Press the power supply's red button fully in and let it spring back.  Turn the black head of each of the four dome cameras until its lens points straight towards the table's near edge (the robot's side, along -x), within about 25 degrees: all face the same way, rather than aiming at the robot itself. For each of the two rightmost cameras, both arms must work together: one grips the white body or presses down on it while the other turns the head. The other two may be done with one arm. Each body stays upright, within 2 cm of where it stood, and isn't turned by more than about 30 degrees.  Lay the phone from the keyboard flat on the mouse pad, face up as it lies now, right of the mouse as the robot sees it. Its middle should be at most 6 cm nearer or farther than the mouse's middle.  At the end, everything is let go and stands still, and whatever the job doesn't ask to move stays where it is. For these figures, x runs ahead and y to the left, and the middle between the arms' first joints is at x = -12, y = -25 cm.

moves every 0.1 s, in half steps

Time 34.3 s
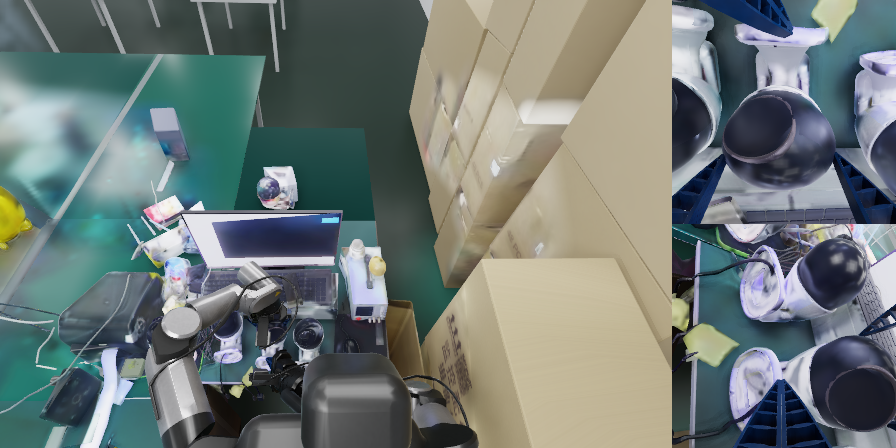C551 R452798349442560555511439578000e556743299 L453787374499600499400499497089e420691324

R504506499e500492513 L505500506501602498500
R504506499e500492513 L505500504501556498514
R504506499 L505500504502508499509
R504506499 L504500501501500498505
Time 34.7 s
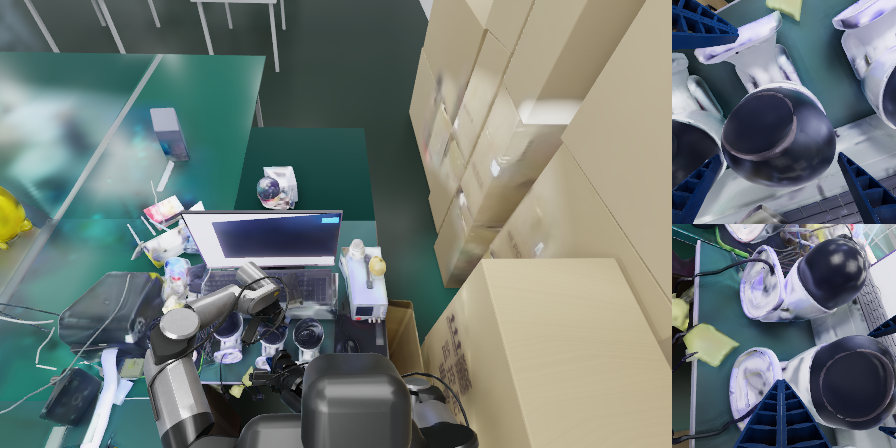C551 R452798349442560555511439578000e556742301 L453787374499600500408500540097e419691323

R504506499 L504500499
R504506499
R504506499 L504498499
R504498499 L504486499
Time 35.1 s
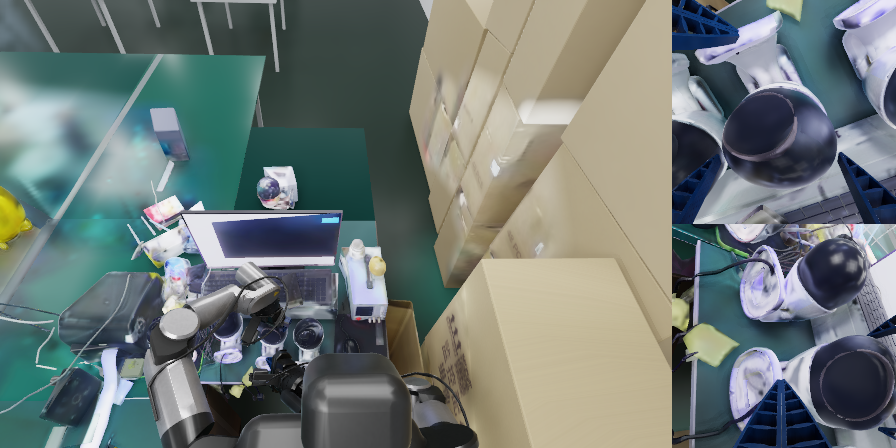C551 R452798349442560555511439578000e556742301 L454787374500600500408500540097e419691323

R505490497 L502474501
R502484499 L501468502
R496476499 L502470501
R494470498 L502470499
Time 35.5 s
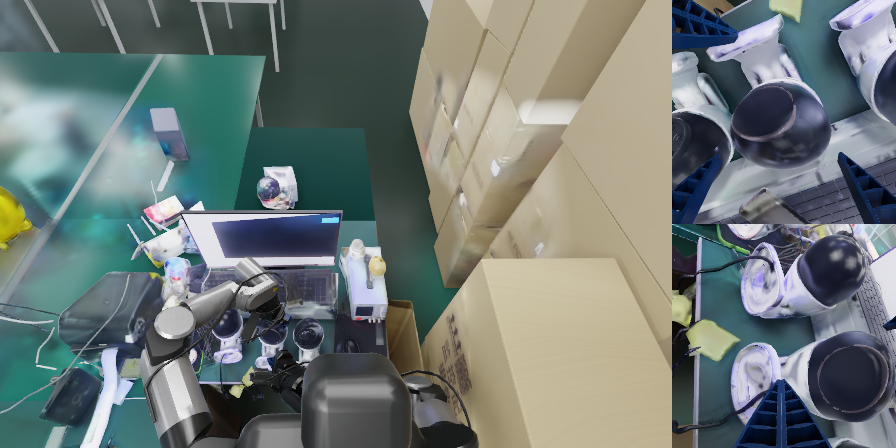C551 R454796348443562554510440579000e557742302 L454781374500600500408500540097e418688323

R494470500 L500470500
R493470502 L502470501
R493468502e501486519 L502470501
R493476502e501488517 L502482501
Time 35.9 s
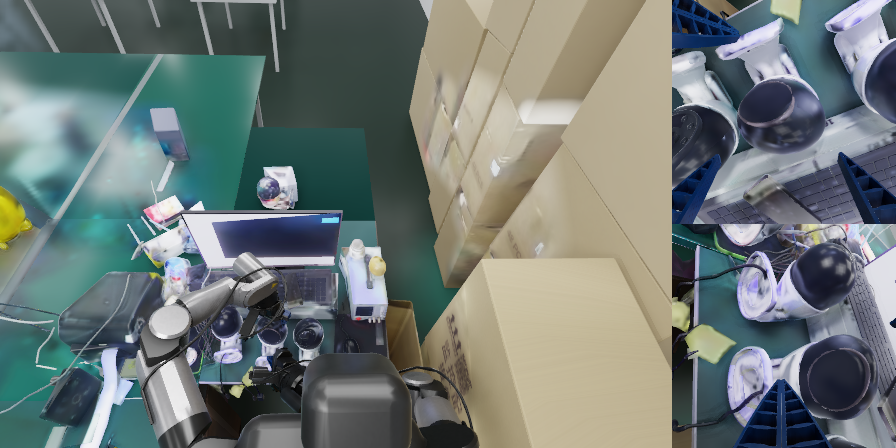C551 R454792348443562555511440579000e558740304 L454776374500600500408500540097e417685323

R494486500 L500494500
R496492499
R494492498
R494492498
R494492500
R494492500
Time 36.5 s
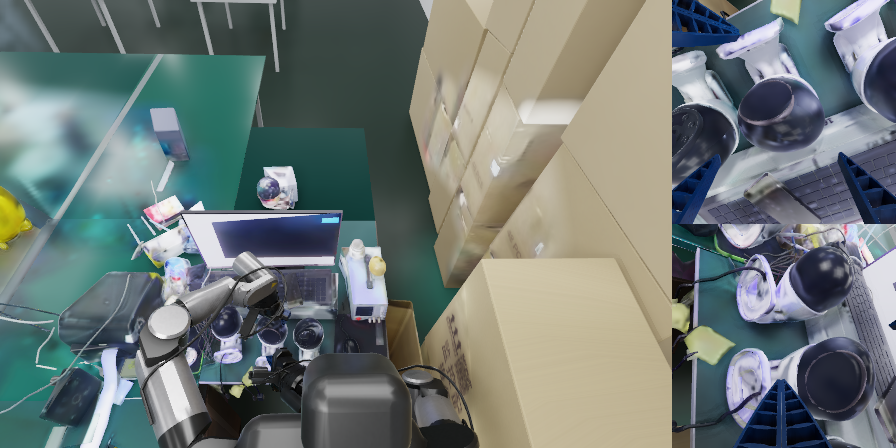C551 R454792348443561555510439579000e558740304 L454776374500600500408500540097e417684322

R496494501
R498496499
R498496501
hold
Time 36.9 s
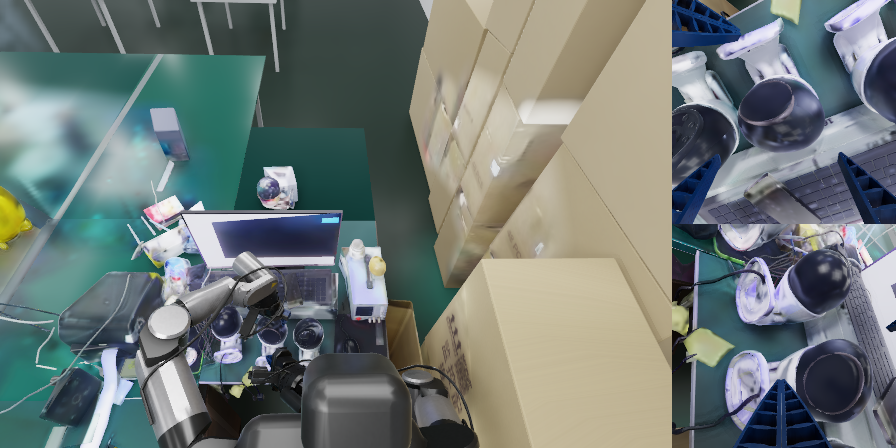C551 R453791348442561555511439579000e558740304 L454776374500600500408500540097e417684322

hold
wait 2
L491500503500492500500e498500499
L463502512500470500500e491502495
L423504521500442500500e480504490
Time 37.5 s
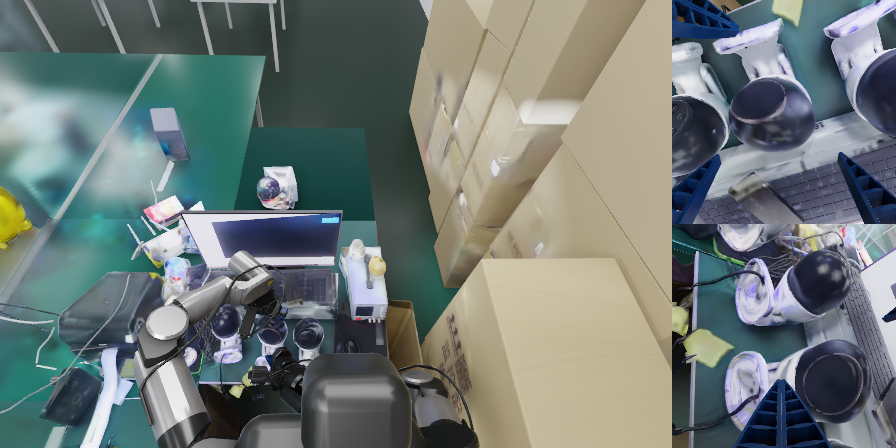C551 R453791348442561555511439579000e558740304 L449775376501600500403501525097e416685322

L391506522498420501500e474506484
L375504519499410502500e470506483
L371504512500408500500e468506480
L379502506500416500500e470506481
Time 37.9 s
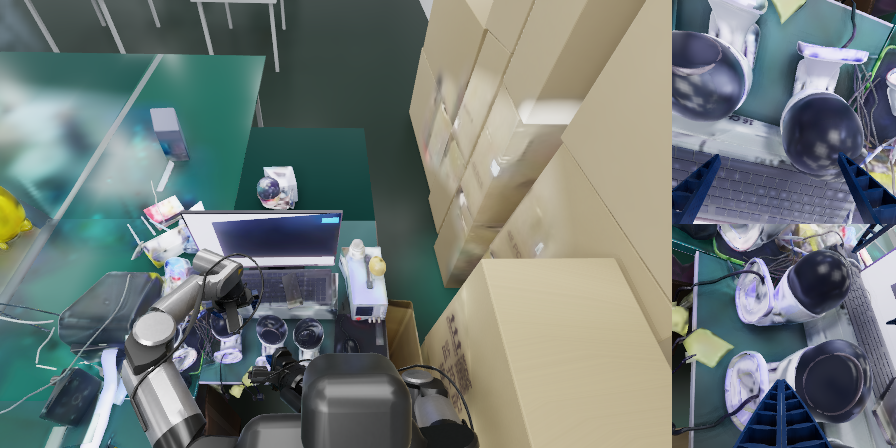C551 R453791348442561555511439579000e558740304 L424776379501600499408500461097e410685318

L400502499501434502500e477504485
L440500497502460501500e484502489
L475502499500484500500e495502496
L496502501
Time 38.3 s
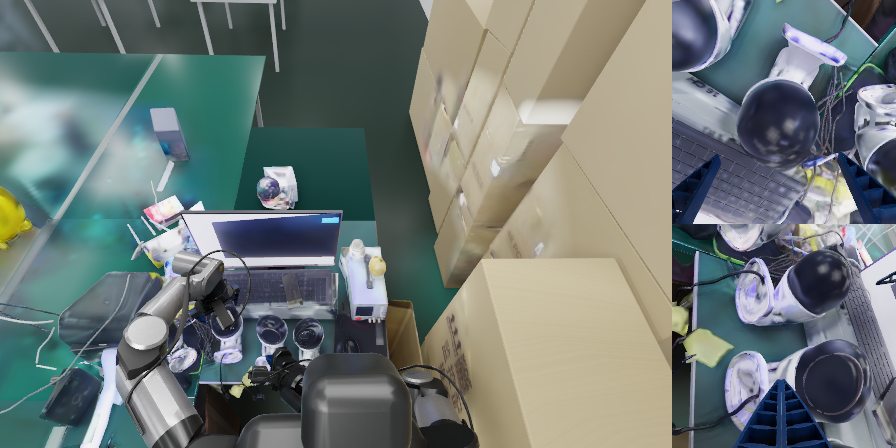C551 R453791348442561555511439579000e558740304 L413776379500600500420500439097e407686316

hold
hold
hold
L498512499
L498524499500496500500
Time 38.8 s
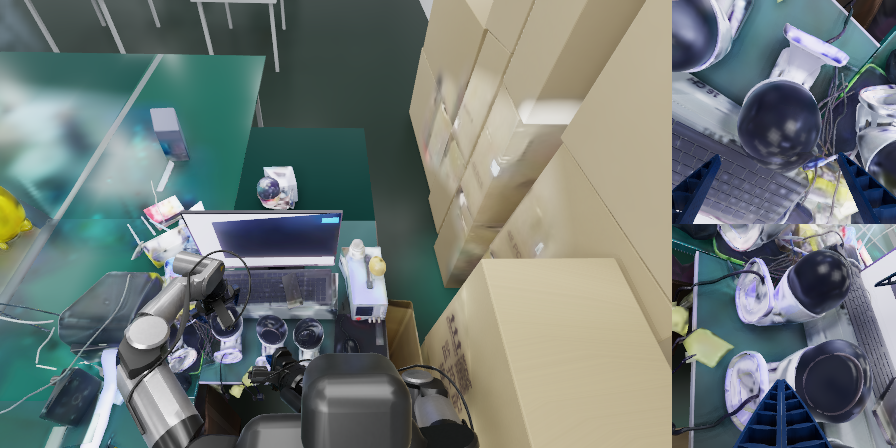C551 R453791348442561555511439579000e558740304 L414777379500600500421500439097e407687316

L498532499
L498530499
L498528499500496500500
L498530499
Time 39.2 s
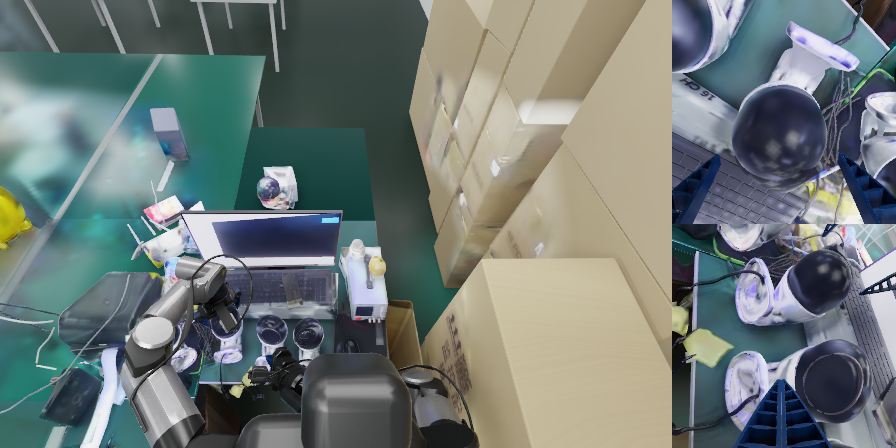C551 R453791348442561555511439579000e558740304 L414783379501600500422501437097e409690317

L498532499499496502500
L498528499
L498516499500498500494
L496506499500498500494
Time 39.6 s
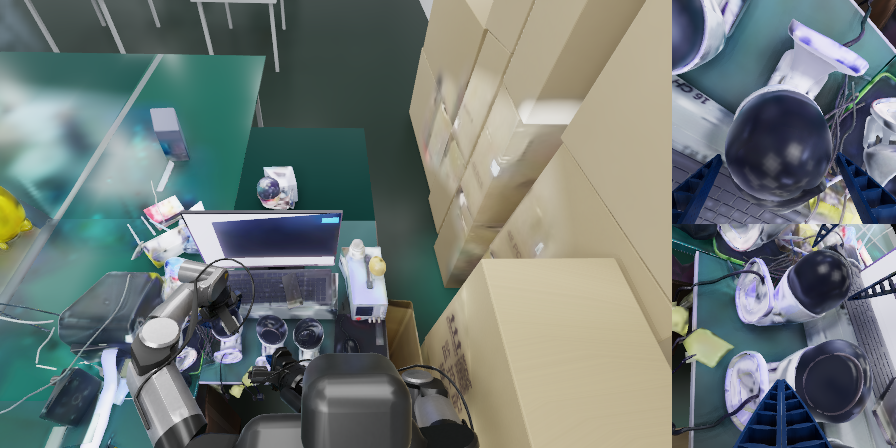C551 R453791348442561555511439579000e558740304 L414787379500600500423500436094e410693318

L498502501500500500488
L498500501500500500488
L500500500500500500488
L499502498500500500488
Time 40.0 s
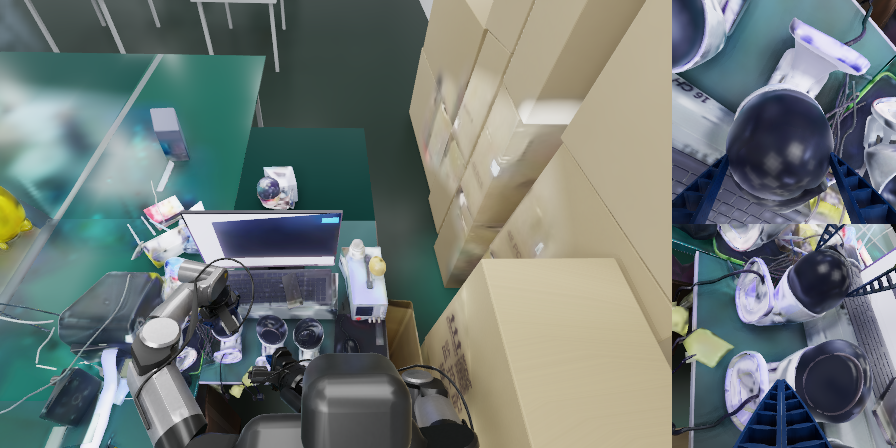C551 R453791348442561555511439579000e558740304 L414787379501600500423500436083e410693318

L499502498500500500488
L498502499500500500494
L498502499500500500494
L499504498500500500494
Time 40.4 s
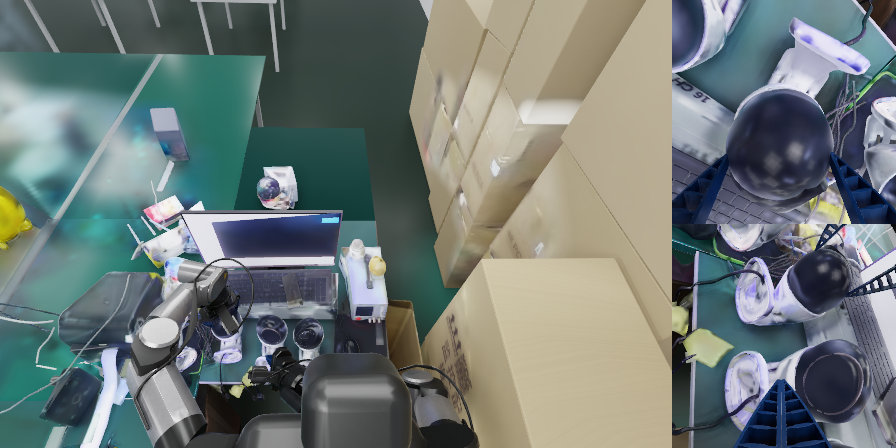C551 R453791348442561555511439579000e558740304 L414787379501600500423501436083e410693318

L501506498500500500504
L501504498500454500500
L501504498500406500500
L501506498498396499500
L501506498498398499500
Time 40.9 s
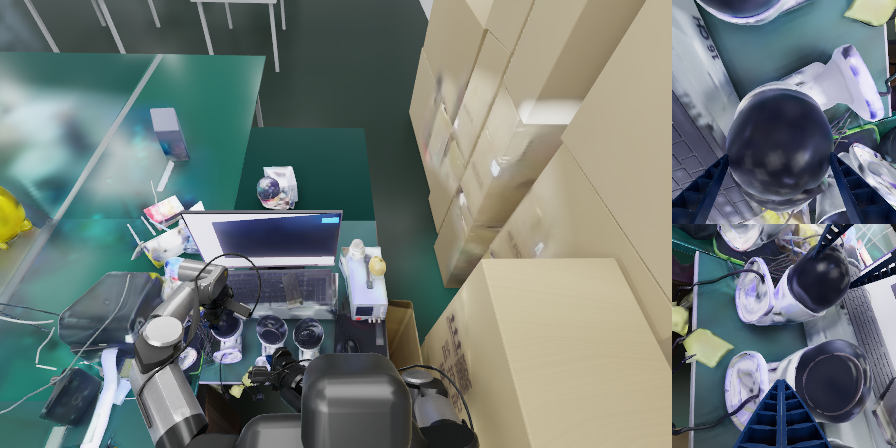C551 R453791348442561555511439579000e558740304 L413787380501600501470501405083e411693319

L501506496498396501500
L499504496498396501500
L499504496499398502500
L499504496498398501500
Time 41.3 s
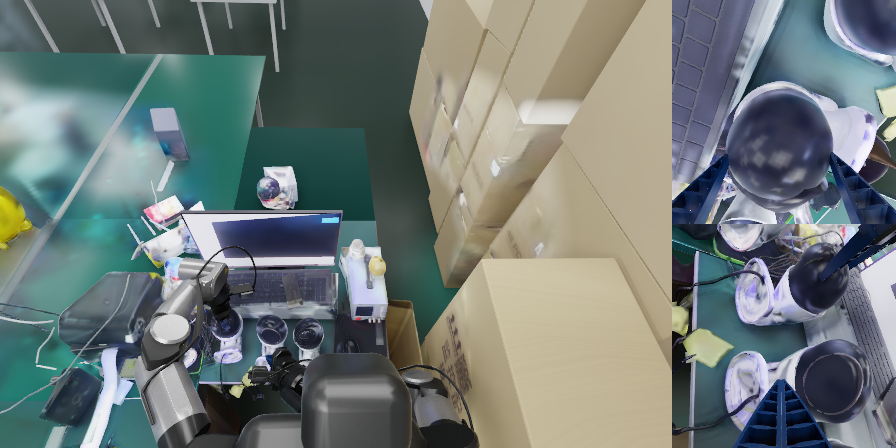C551 R453791348442561555511439579000e558740304 L413787380500600501557501418083e414693320

L499504496498398499500
L502504494498396499500
L502504494498396499500
L502504494498396499500
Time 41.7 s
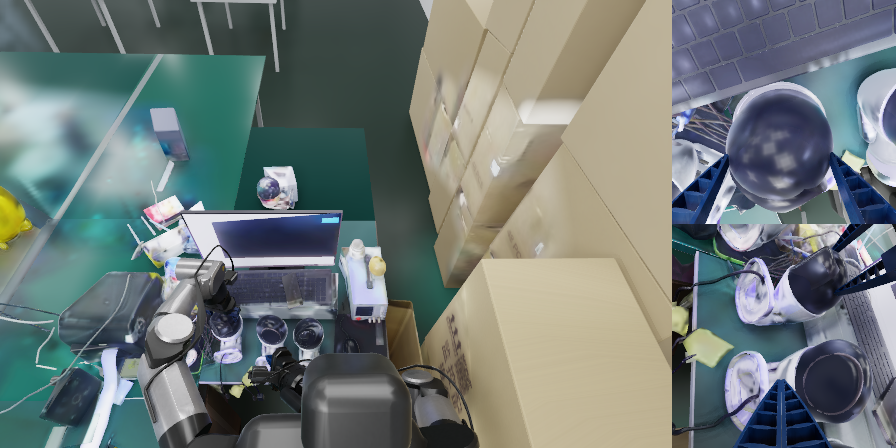C551 R453791348442561555511439579000e558740304 L413787380500600501597500476083e415694321

L504504495498398499500
L504504495498398499500
L504504495498444499515
L503504497500490500515
